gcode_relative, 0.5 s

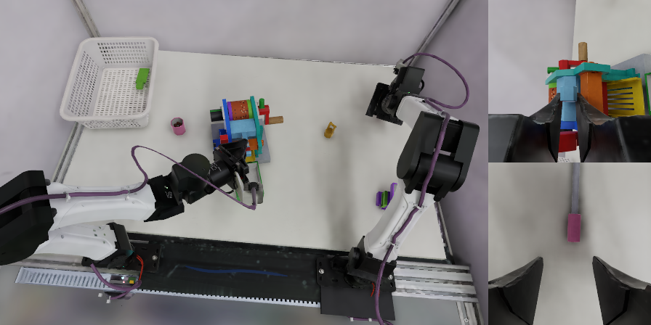R 499 -425 45, 63 -19 -75, -30 -96 0, 57. L 255 3 188, 65 -74 -18, -34 -7 -94, 14. Camera -122 -14 829, 46 2 -89, 7 -100 1

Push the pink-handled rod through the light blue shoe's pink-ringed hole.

T1 G91 G1 X-0.4 Y-0.3 Z0.6 A-0.1 B-0.1 C0.3 S56.6
T2 G91 G1 X0.0 Y0.0 Z0.0 A0.0 B0.0 C0.0 S0.0
